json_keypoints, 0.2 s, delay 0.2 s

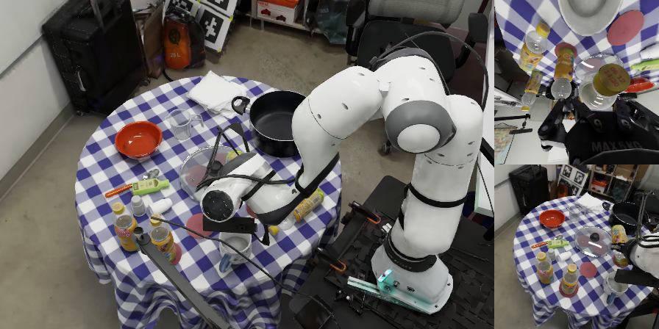R 485 145 187, 38 -55 -74, 82 57 -1, 59. Camera -29 715 1276, 38 -48 -79, -78 -63 0
{"arm": {"points": [439.6, 211.1, 276.3, 452.0, 122.0, 187.5, 517.4, 167.1, 186.9]}}

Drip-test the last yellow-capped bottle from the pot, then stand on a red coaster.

{"arm": {"points": [396.9, 238.8, 214.3, 453.0, 151.5, 150.9, 481.4, 178.5, 150.9]}}
